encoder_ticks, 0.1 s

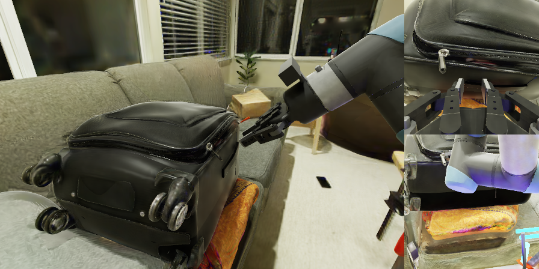R joints -206 -56 116 -196 -69 -26, 695 -93 378, 75 3 -66, 11 -99 8, 28. Camera 590 325 570, 43 -80 -40, -89 -46 -3
-295,1414,3371,-176,1258,1757,28

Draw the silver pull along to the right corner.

-241,1410,3368,-168,1243,1758,28
